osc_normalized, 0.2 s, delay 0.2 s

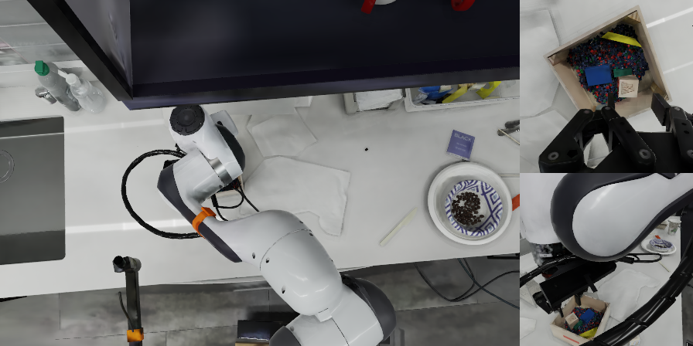R 596 367 92, -1 -1 -100, 25 97 -1, 50. Camera 346 223 1296, 18 1 -98, 4 -100 0

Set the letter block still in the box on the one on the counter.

[0.006, -0.002, -0.086, 0.005, -0.009, 0.017, -0.14]
